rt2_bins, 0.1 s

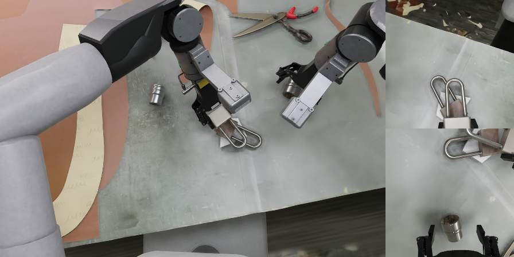R 433 -202 79, 1 19 -98, 61 78 15, 69. L 378 -34 60, -42 -31 -85, -60 80 0, 47. Camera 154 6 867, 24 3 -97, 0 -100 -3

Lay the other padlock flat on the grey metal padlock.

0 131 124 128 123 122 140 1 128 128 128 128 128 128 136
